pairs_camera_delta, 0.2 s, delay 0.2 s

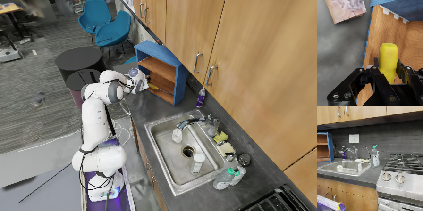R -90 -184 1471, 25 13 96, 37 -93 3, 32. Camera 1160, 0 -68 -73

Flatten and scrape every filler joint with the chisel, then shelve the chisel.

position x=+26 y=-14 z=+28 rotation rx=+1.0 ry=+0.1 rz=-0.9 grip=-32
